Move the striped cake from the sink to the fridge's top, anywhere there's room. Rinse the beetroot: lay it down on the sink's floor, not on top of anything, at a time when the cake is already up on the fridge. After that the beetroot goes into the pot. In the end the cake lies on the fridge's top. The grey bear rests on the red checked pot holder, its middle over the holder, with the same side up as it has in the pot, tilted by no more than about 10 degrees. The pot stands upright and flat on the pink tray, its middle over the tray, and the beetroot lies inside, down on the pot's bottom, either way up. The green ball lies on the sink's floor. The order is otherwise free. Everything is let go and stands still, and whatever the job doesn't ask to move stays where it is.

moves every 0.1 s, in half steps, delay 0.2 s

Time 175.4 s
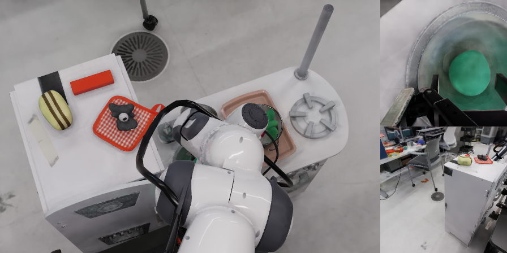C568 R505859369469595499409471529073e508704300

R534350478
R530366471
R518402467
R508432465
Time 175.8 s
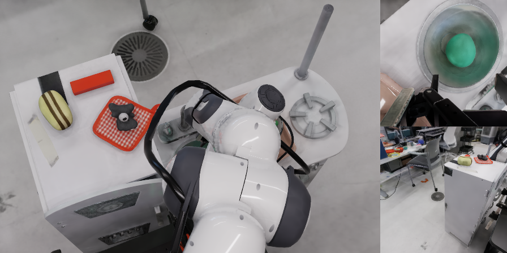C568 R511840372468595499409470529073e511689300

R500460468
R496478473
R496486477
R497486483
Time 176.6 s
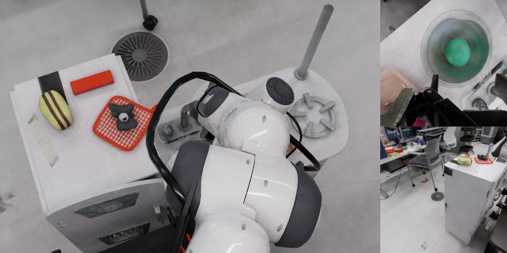C568 R513831369468595498409470529073e512679298

R501494497
hold
hold
R500506504
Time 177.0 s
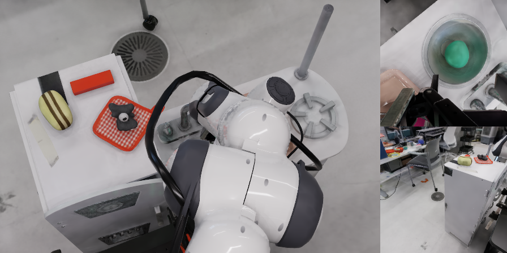C568 R513829367468595497409470528073e512677297

R500506504
R500504504
R500504504
R500504504
R498504504
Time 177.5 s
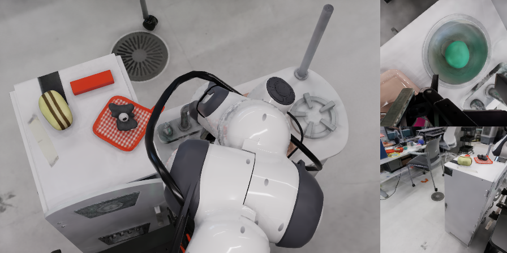C568 R513829367468595497409470528073e512676297

R498504504
R499504503
R499504503
R501504502
R501504502
R501504502
R499504503
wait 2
R500500504
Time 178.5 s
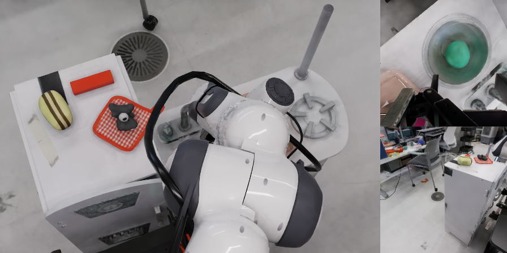C568 R513829367469595497409471528073e512676298

R500500504
hold
hold
hold
hold
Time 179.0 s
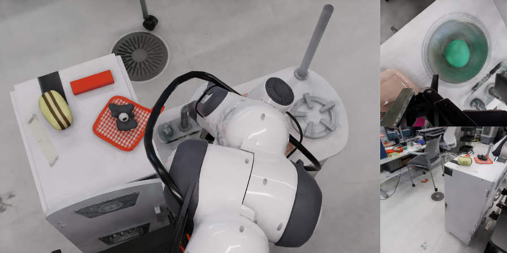C568 R513829368469595498409471528073e512677298

hold
hold
hold
hold
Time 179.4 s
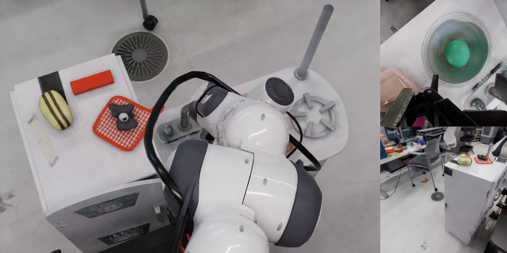C568 R513830368469595498409471528073e512677298

hold
hold
hold
hold
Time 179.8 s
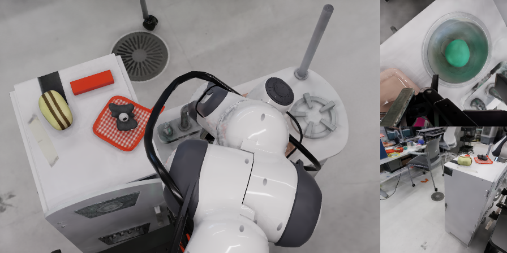C568 R513830368469595498409471528073e512677298

hold
hold
hold
hold
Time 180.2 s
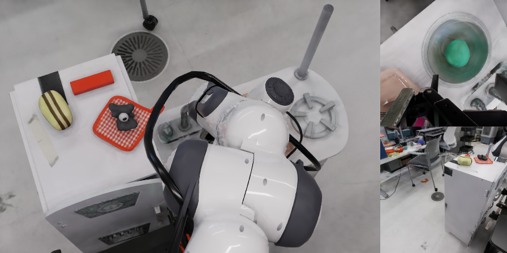C568 R513830368469595498409471528073e512677298

done
